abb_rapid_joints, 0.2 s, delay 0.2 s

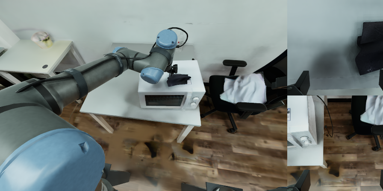R joints -72 -53 -113 -76 81 16, 370 -392 576, 49 -1 -87, -1 -100 1, 87. L joints -110 -106 -95 -52 98 -25, 578 11 370, 32 2 -95, 9 -100 1, 87. Camera 68 3 919, 53 15 -83, 16 -98 -8
T_ROB_R: MoveAbsJ [-71.6,-52.8,-112.8,-76.5,80.8,15.5], vmax, fine, tool0;
T_ROB_R: g_MoveTo 86.9;
T_ROB_L: MoveAbsJ [-110.1,-105.8,-95.4,-51.7,97.7,-25.0], vmax, fine, tool0;
T_ROB_L: g_MoveTo 87.4;

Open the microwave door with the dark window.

T_ROB_R: g_MoveTo 87.6;
T_ROB_L: MoveAbsJ [-126.8,-119.5,-91.2,-43.5,104.7,-41.5], vmax, fine, tool0;
